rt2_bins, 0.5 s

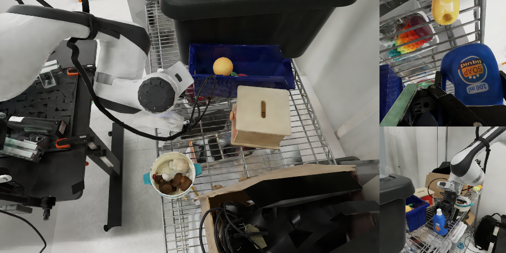R 577 51 57, -5 62 -79, -97 15 18, 71. Camera 640 -427 713, 2 45 -89, 100 -7 -1

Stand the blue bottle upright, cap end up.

0 128 128 127 129 128 128 167
